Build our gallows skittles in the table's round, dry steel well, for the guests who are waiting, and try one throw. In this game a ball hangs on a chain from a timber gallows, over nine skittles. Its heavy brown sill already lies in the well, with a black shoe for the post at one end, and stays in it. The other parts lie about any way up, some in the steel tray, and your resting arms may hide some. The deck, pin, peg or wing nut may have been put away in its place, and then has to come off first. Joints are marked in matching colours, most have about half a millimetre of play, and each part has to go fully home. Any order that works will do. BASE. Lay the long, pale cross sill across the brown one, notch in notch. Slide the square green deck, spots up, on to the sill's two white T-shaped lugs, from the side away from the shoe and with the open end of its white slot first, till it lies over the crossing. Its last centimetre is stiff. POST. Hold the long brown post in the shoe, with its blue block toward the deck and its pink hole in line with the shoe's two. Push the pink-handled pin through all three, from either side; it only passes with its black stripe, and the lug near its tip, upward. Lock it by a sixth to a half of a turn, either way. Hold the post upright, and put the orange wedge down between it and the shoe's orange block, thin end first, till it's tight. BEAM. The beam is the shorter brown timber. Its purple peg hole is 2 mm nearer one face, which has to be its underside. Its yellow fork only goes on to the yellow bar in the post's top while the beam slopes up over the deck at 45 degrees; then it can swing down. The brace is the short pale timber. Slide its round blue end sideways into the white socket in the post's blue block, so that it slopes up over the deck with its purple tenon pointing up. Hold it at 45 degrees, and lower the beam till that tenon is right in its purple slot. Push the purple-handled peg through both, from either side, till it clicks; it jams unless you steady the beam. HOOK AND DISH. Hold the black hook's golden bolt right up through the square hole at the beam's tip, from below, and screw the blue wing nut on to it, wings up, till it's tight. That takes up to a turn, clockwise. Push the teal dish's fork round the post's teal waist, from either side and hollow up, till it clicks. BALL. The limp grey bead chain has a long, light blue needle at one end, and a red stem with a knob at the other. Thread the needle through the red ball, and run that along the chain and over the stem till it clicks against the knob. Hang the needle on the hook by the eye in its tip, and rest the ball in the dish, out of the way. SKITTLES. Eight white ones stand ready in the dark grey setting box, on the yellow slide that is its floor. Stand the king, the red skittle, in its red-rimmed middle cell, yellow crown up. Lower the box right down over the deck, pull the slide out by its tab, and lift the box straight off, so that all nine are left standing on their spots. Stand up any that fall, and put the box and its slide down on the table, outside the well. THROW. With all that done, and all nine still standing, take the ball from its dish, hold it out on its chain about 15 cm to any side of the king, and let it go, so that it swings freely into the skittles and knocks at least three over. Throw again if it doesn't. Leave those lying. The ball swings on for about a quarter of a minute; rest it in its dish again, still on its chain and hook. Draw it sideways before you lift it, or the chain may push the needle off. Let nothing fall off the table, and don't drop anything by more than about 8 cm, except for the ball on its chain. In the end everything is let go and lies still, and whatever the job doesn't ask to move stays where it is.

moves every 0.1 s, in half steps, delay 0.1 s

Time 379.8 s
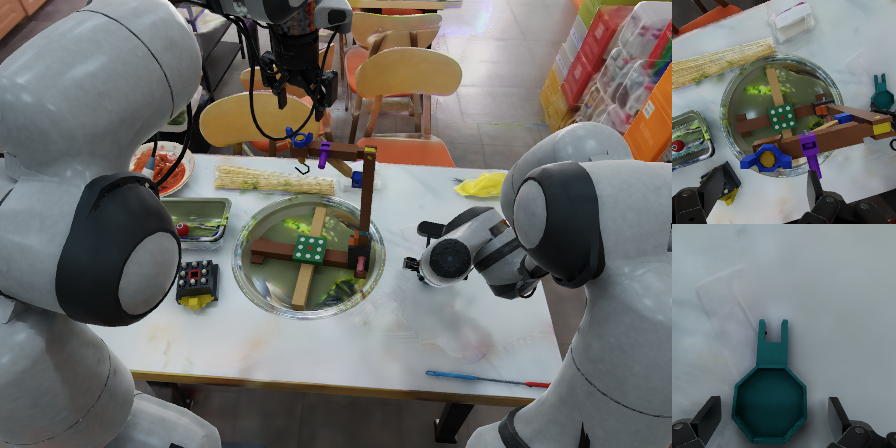C551 R561736400513586549597499475089e573586318 L482630417499600506590503456074e439574302

R496514504
R496504500
R496496498
R498492498
R500490496
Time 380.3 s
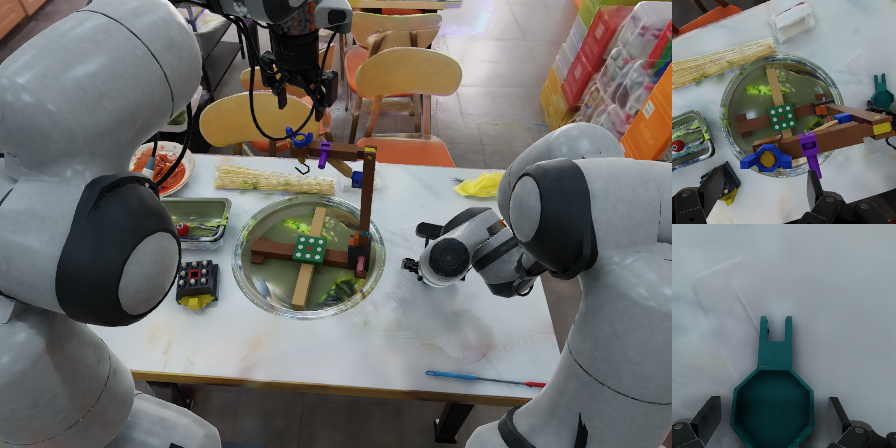C551 R560739400512587548597500475089e573588321 L482630417499600506590503456074e439574302

R502490496
R502492496
R502492498
R502490498
R502492498
R502492496
R502496494
R503498492
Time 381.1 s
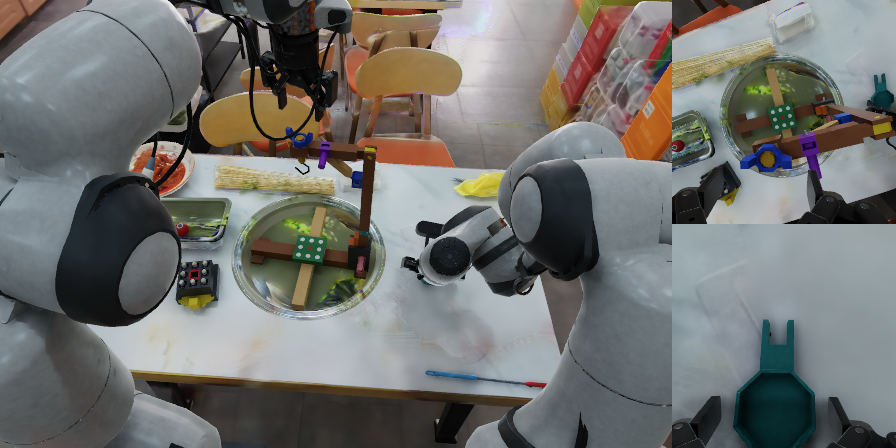C551 R560738401512587548597501475089e573587320 L482630417499600506590503456074e439574302

R503500492
R503502492
R502502496
hold
hold
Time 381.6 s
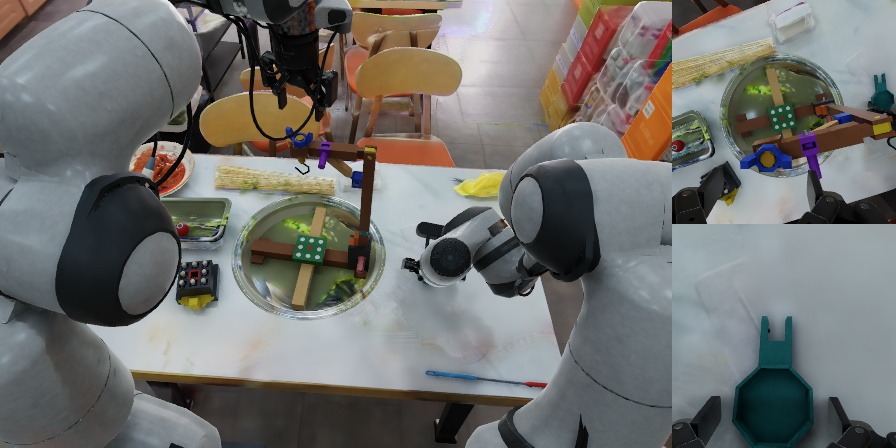C551 R560738400512587548597501475089e573587320 L482630417499600506590503456074e439574302

hold
hold
R500500504
R500500504
R500500504
R500500504
R500500504
R500500504
R500500504
R500500504
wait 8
R498502500500500500460
R498502500500500500460
R498502500500500500460
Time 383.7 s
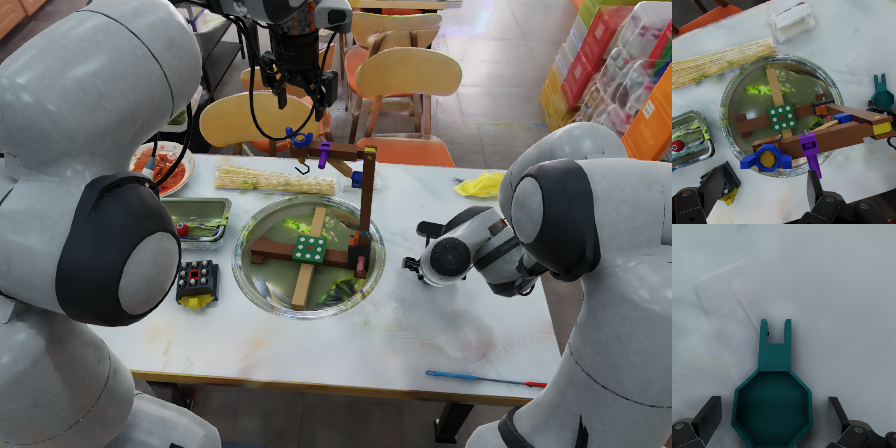C551 R560738400512587548597500475070e573587320 L482630417499600506590503456074e439574302

R500502500500500500460
R500502500500500500460
R500502500500500500460
R500502500500500500460
hold
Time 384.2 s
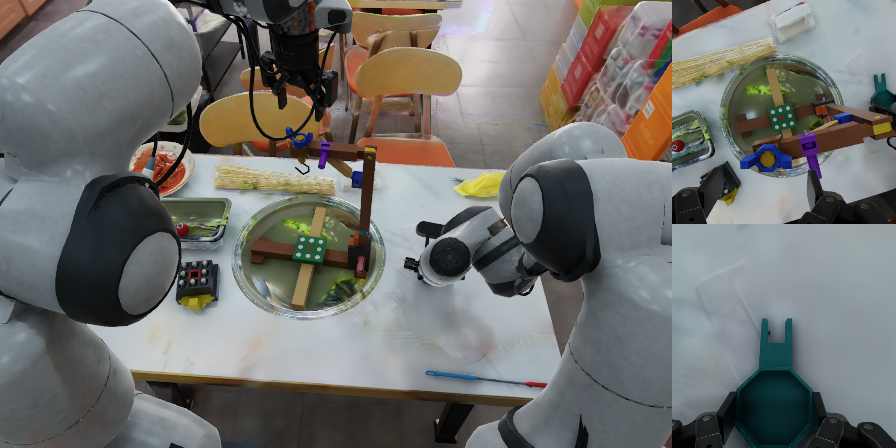C551 R560738401512587548597500475064e573587319 L482630417499600506590503456074e439574302

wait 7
R500492498
R500482498
R500466498
R500448498
R502428496
R505414492
R481406460502498500490
